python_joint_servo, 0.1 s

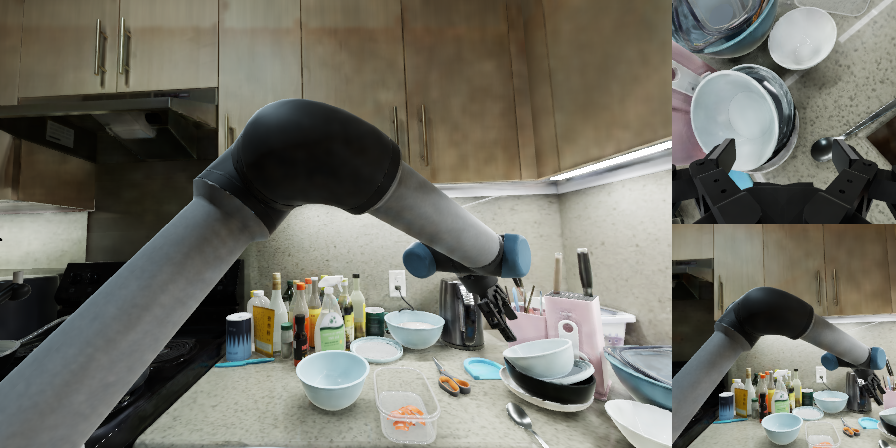R joints -203 -50 70 -132 -111 73, 772 -276 189, 18 -47 -86, -96 11 -26, 85. Camera 62 -241 398, 85 53 7, 53 -85 -3
arm.servo_j([-3.539, -0.878, 1.225, -2.298, -1.941, 1.282])
arm.gripper.move(0.085)

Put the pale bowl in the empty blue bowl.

arm.servo_j([-3.537, -0.861, 1.221, -2.314, -1.948, 1.297])
